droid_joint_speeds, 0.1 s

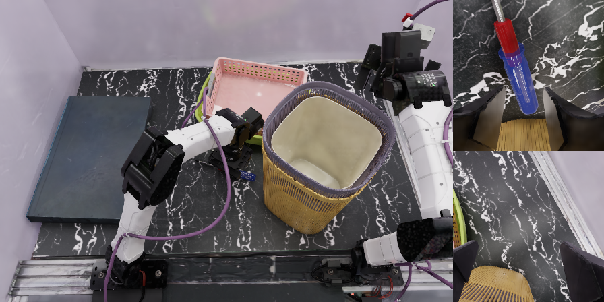R joints 3 80 95 -56 26 19, 353 -343 330, 71 -39 -58, -46 -89 3, 92. L joints -44 122 93 -58 -9 -103, 299 7 32, 14 9 -99, 86 -51 8, 44. Camera -193 23 952, 52 2 -85, -1 -100 -3

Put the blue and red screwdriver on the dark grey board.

[0.00, 0.00, 0.00, 0.00, 0.00, 0.00, 0.00, 0.00, -0.01, 0.00, -0.01, 0.00, 0.00, 0.52]
